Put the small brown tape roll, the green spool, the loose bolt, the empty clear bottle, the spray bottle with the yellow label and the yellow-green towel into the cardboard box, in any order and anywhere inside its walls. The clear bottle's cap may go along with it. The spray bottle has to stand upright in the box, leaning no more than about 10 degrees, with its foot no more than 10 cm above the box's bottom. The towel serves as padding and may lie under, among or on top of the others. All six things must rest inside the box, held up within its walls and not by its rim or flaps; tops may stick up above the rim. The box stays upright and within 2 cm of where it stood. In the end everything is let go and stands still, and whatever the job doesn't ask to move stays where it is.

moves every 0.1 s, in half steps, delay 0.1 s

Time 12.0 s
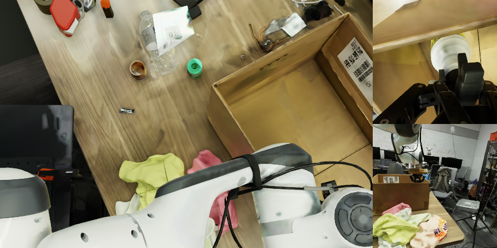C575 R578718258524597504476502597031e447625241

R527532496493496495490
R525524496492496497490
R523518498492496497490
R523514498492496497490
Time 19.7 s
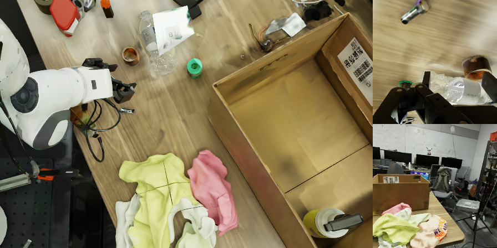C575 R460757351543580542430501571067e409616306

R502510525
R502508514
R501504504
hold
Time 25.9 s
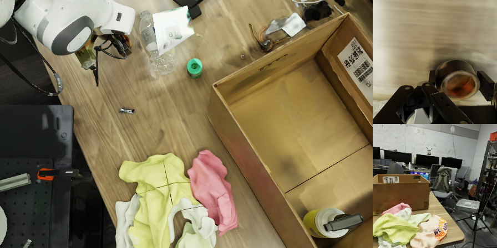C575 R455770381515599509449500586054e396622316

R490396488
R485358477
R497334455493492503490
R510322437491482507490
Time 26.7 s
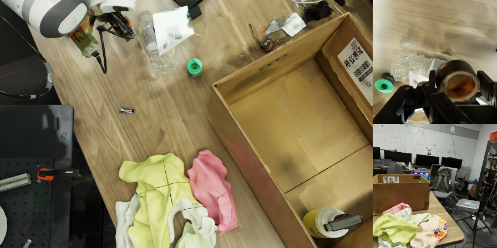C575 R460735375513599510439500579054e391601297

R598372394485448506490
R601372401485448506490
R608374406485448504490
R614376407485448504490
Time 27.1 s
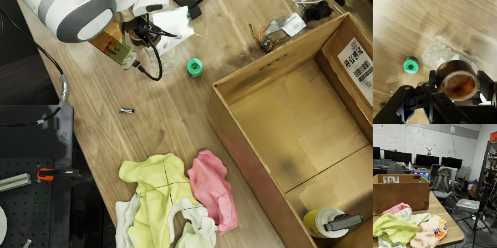C575 R473716359507599508421500561054e395593281

R625390403484448501490
R634402396484448501490
R644424390482448501490
R652442385479448503490
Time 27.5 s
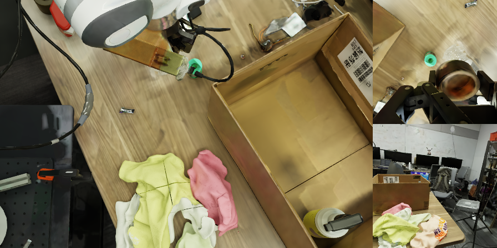C575 R491697343502600506406500534054e399591273

R659466384479448503490
R667486385479448503490
R668502388479450503490
R670508392479450505490
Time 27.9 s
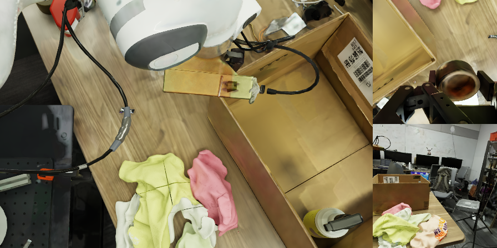C575 R511689324500600501400500507054e406593273

R669510394481452507490
R669510396483452507490
R669510396483452507490e639610517
R669512396483450507490
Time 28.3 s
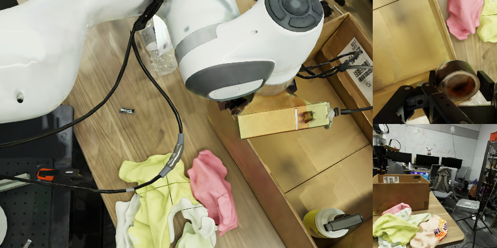C575 R533689306499600495402498481054e419602276

R664534399483448507490
R660558398481446507490
R635608421483462505490
R609648443487478504490
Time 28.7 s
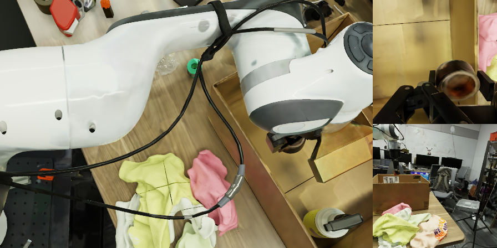C575 R553693290499600490411495456054e435615275

R574680471489492502490
R554690491494496501490
R540692502
R534688503
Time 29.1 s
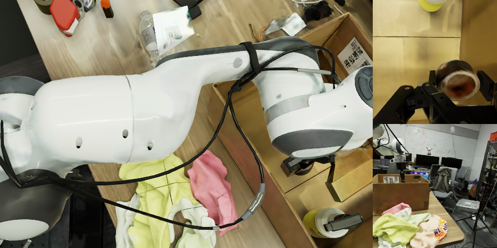C575 R561714284497599486414491450054e446630275

R532684501
R531682499
R531662497
R531642497
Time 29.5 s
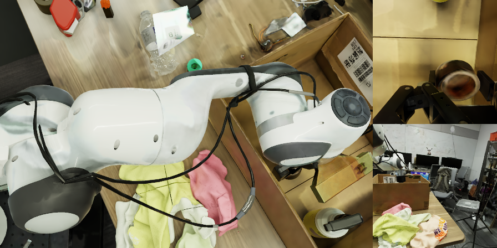C575 R563744285497599485415490449054e451644276

R529608499499504496490
R528580501499506496490
R526560502501506494490e516572478
R524552504501506494490e514564478
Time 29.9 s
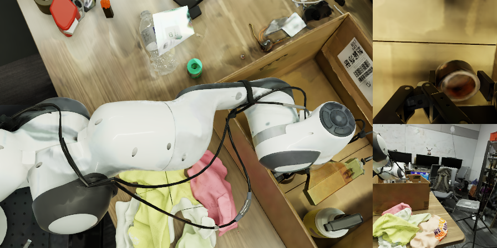C575 R564760285497599485415489448054e453655276

R521538497499506496490
R518526491497506495490
R518520489495506495490
R516516488495506495490
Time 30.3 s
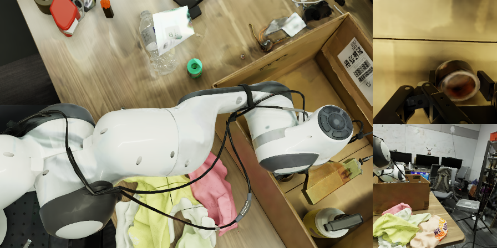C575 R564763286497599487415491448054e454659274

R514516488494506497490
R514516488494506497490
R512514490496504497490
R509508493
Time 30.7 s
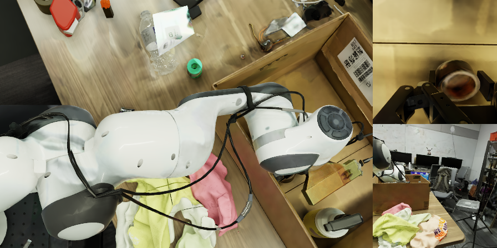C575 R565765285498599486414491450054e455661274

R506500499
R504494503
R499492504
R495494503
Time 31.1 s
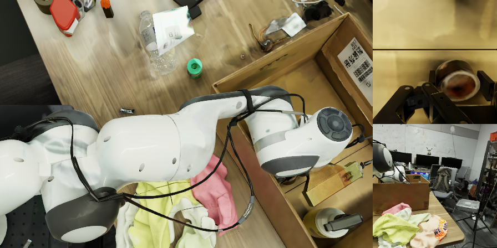C575 R567766285499599485414492450054e455663273

R494498501
R492500499
R494500499
R496498499
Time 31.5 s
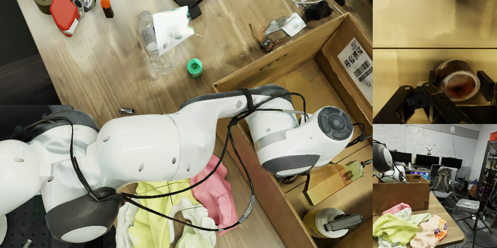C575 R567766285499599485414492450054e455664273

hold
hold
hold
R498498500500500500514
R498498500500500500512
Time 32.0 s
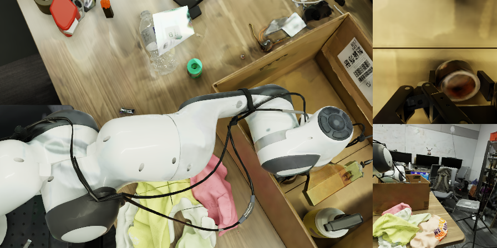C575 R567766285498599485414491450054e455664273

R498498500500500500512
R498498500500500500507
hold
hold
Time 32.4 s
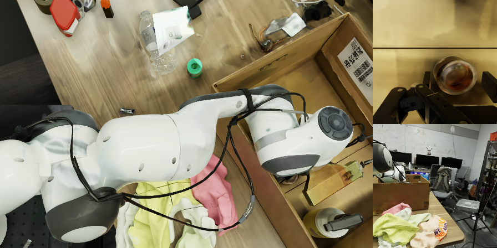C575 R567766285498599485414491450066e455663273

hold
hold
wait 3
R498472500
R500444500
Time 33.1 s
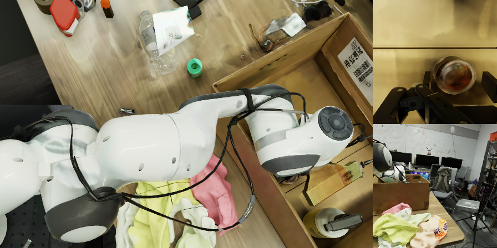C575 R566765285498599485414491450066e455663273

R498396500
R496358497
R488330496
R483316493
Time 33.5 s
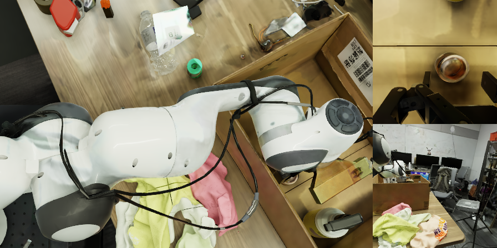C575 R568751285500599486413493451066e454654273

R479314493
R479318493
R474324496
R473328502
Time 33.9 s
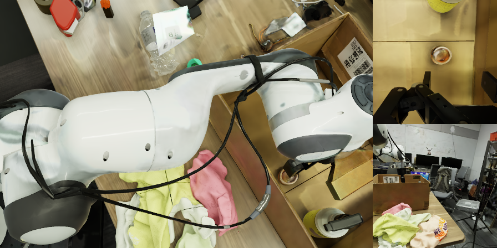C575 R566722286499599486413493452066e450638273

R447350530501498504500
R424370555504500503500
R393416584508502503506
R370454602510506504506
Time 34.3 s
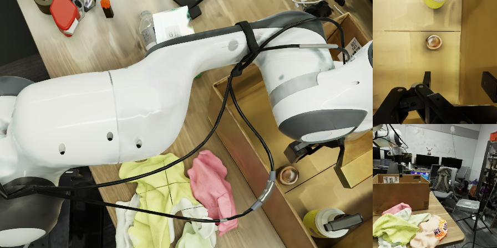C575 R560698291499599488413493451066e443625273

R354484610512508504509e398380502
R352500614514510502505e398390492
R352504610516510501506
R357502606516510499500
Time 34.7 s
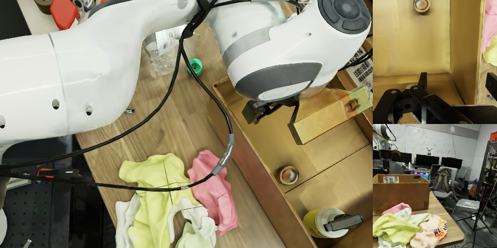C575 R539694310495600494412492453075e430610276

R361506605516510499507
R363512607516512499500
R371532609518514499505
R377548610521514497500
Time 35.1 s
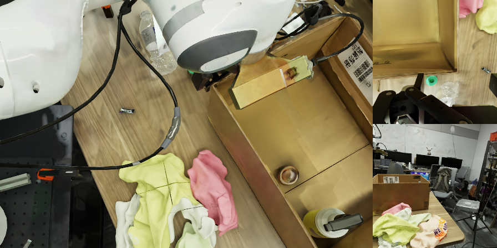C575 R517696327493600499411493455082e418600275

R390576602523514498500
R401596595522516500500
R417614584522516500500
R433626578520516499500
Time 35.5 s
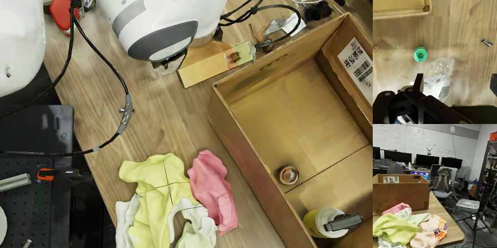C575 R496709343492599508409496459084e411596275

R450638573518514499500
R464648573518514499500
R485650568514512498500
R500650563511508498500
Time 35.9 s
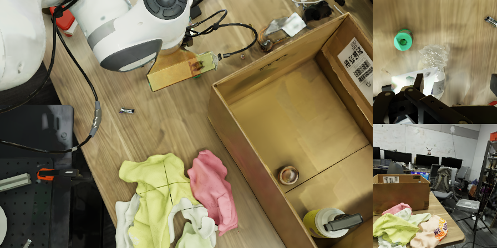C575 R483729352491598515407497463084e412599280

R518624554507506495500
R529600545507504495500e560566544
R536560538507504495500e546550528
R543528535507504497500
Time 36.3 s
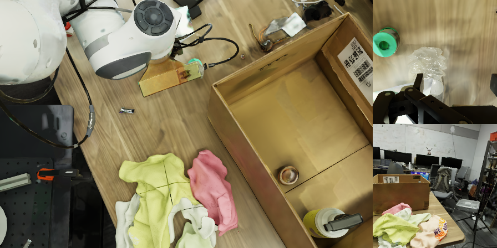C575 R478748355491598516407497464084e417606287

R550508530507504497500
R550498528507504497500
R548500526507504497500
R545502524507504497500
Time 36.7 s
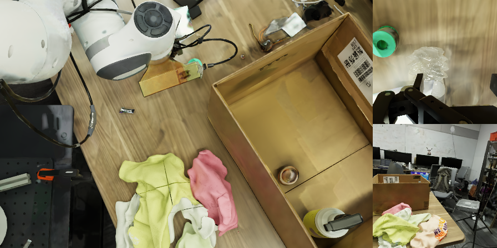C575 R478750357491598517407498464084e419608288

R539504523504504499500
R531504519
R521502518
R510498512
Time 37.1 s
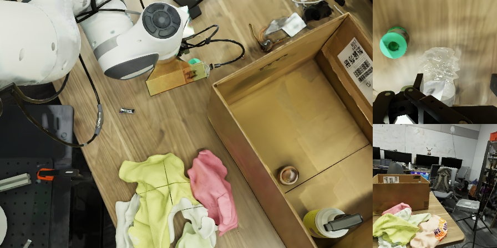C575 R483751358492598518406499466084e421609288

R501496506
R496494501
R494494497
R495494495
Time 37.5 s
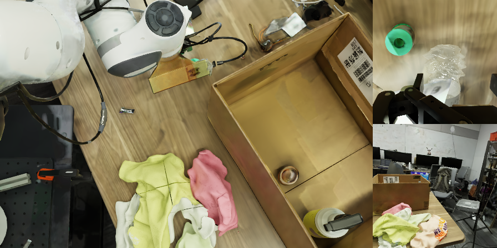C575 R484751360493598519406500466084e422611289

R495496495
R495496495
R495496495
R495496495
R495496495
R495496495
R502510500
R509526508500498500500
R512546514
R513566518
R514582525
R515590531
R515578531
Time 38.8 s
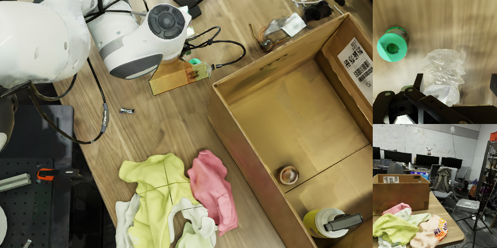C575 R483755360491598518406497466084e424613291

R518566529505498495500
R518548527505498495500
R518536525505498495500
R519526521505498495500
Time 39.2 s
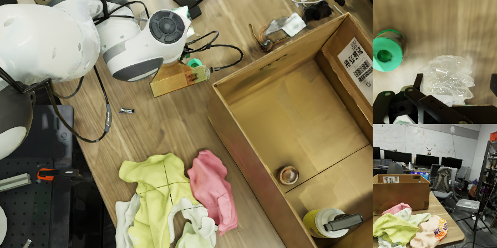C575 R483764361491598517406497466084e427619294

R517520519505498495500
R516518517505498495500
R516516517505498495500
R516516517505498495500
R516518517505498497500
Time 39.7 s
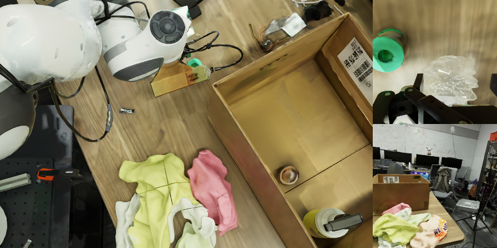C575 R483765362491598518406497466084e428620294

R512516514
R509514510
R505508507
R504502503
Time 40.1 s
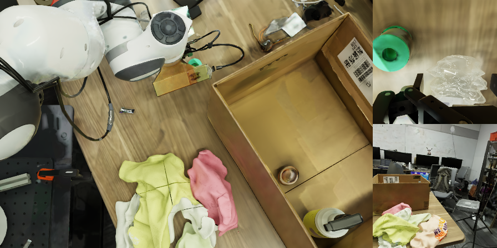C575 R484767364492598519406499465084e429622295

hold
R500494498
R498494498
R496496497
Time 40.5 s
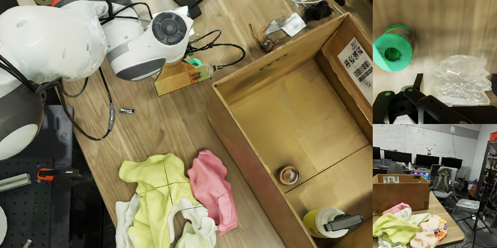C575 R485768364492598520406500465084e429623296

R496496497
R496496497
R496496497
R497496495
R497496495
R497496495498500500492
R494498497498500500492
R494498497498500500460
R494498497498500500460
R494498497498500500460
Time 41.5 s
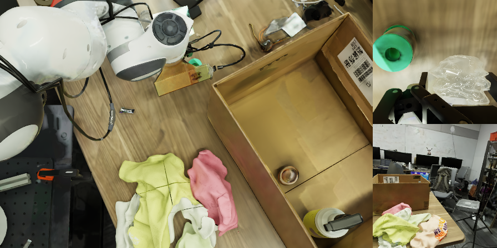C575 R485768364492598520406500465070e429623295

R495498495498500500460
R495500495498500500460
R494498497498500500460
R496498497500500500460
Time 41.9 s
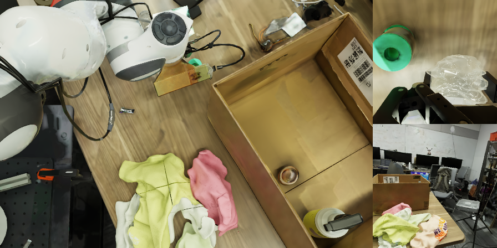C575 R485767364492598520406500465065e429623295

hold
hold
hold
R504500499
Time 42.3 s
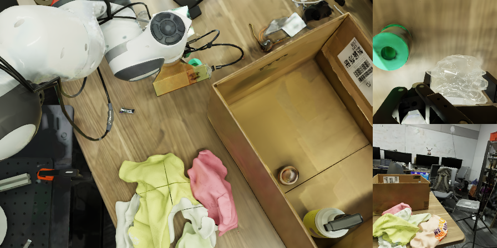C575 R484767364492598519406499465065e429622295

R496496497
R487490496
R459490489
R434490483
R418480483
R412468482
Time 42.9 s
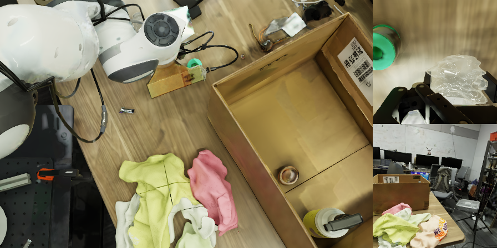C575 R481767362492598519407499464065e427620295

R435422487
R462378494
R484336497
R493312495
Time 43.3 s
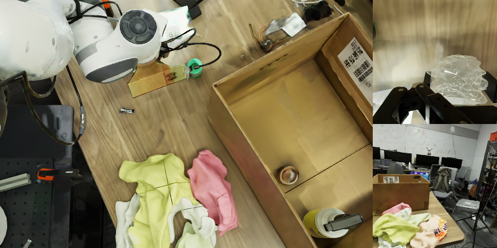C575 R470757361492598519407500464065e420610291

R498302489
R503304484
R514312476494514501490
R527320472493528505490
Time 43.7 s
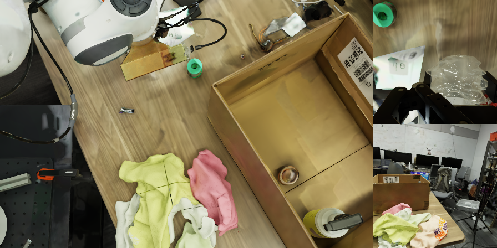C575 R471732361492597521406500465065e409598281

R546328467490546509490
R564332468490556511490
R591350464488564510490
R610366461488570512490
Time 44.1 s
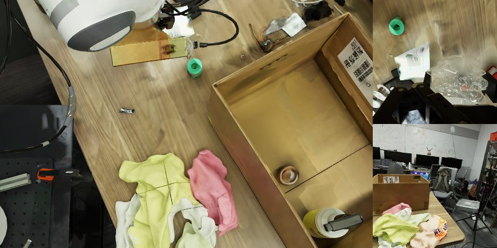C575 R475705356492598520401495484065e400590270

R635398453488572512490
R657422444488572514490
R676456439488568514490
R688484439486566514490
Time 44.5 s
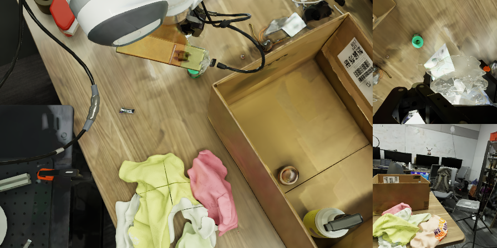C575 R492683346493598520404488525065e401590267

R696506443486564514490
R697516447488564514490
R698520451490564515490e652608549
R698520453492566515490e661630542
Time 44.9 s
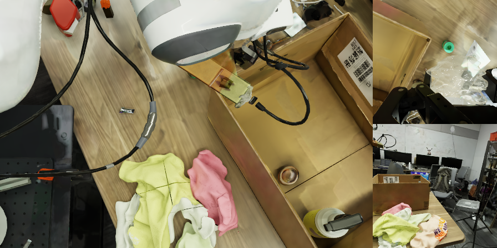C575 R517680333493598517419485557065e414597271

R687540459492566515490
R676562464493566515490
R645610481496546512490
R619650493497526508490
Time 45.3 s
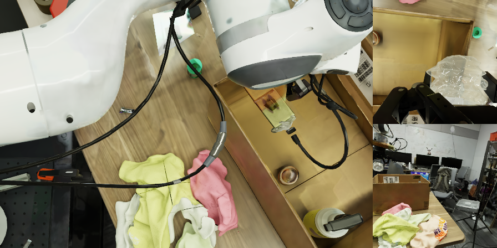C575 R540684322492599515444483581065e431610274

R582682507499510504490
R558694518
R545696524
R537692522
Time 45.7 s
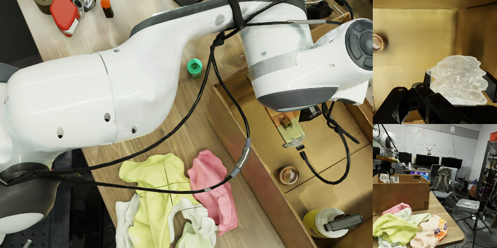C575 R550709320490599513451483585065e442626277

R533688520
R530686515
R528666513
R528646513505498497490
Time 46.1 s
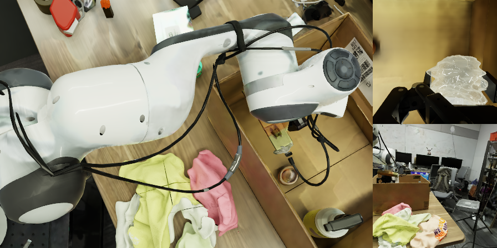C575 R552736322490599512451484586065e447637280

R530610513507498497490
R528582513507498497490
R528562513507498497490
R526554512507498497490
